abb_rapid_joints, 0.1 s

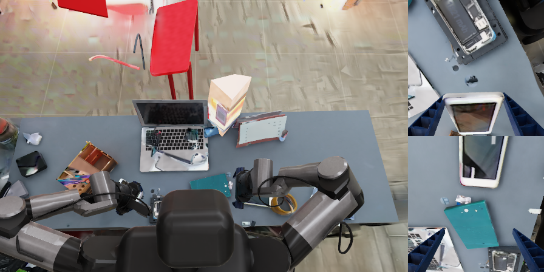R joints -90 -74 119 -124 119 -32 -92, 279 -180 114, 10 23 -97, -99 9 -8, 100. L joints -51 84 -77 -133 -121 -50 -39, 250 225 122, 10 -20 -97, -84 50 -19, 76. Camera 0 -45 1351, 39 -1 -92, -3 -100 0
T_ROB_R: MoveAbsJ [-90.0,-73.8,119.1,-124.1,118.6,-32.5,-92.0], vmax, fine, tool0;
T_ROB_R: g_MoveTo 100.0;
T_ROB_L: MoveAbsJ [-51.0,83.7,-77.4,-132.7,-120.6,-50.3,-38.8], vmax, fine, tool0;
T_ROB_L: g_MoveTo 76.1;

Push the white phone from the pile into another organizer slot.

T_ROB_R: MoveAbsJ [-86.7,-66.3,112.7,-117.6,113.0,-47.9,-91.9], vmax, fine, tool0;
T_ROB_R: g_MoveTo 101.0;
T_ROB_L: MoveAbsJ [-49.7,75.6,-81.7,-133.0,-137.1,-66.4,-48.7], vmax, fine, tool0;
T_ROB_L: g_MoveTo 34.6;
